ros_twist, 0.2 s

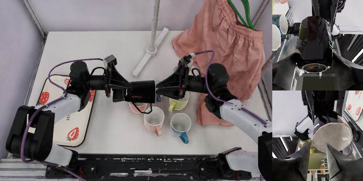R 228 -44 273, 19 98 -2, -4 -1 -100, 34. L 232 64 242, 0 -100 -1, 2 -1 100, 75. Camera -170 17 948, 50 3 -87, 1 -100 -3

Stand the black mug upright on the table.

right_twist: {linear: {x: 0.000, y: 0.064, z: -0.005}, angular: {x: -0.01, y: 0.01, z: 0.02}}
right_gripper: {position: 0.034}
left_twist: {linear: {x: 0.000, y: 0.000, z: -0.001}, angular: {x: 0.00, y: 0.00, z: 0.00}}
left_gripper: {position: 0.034}
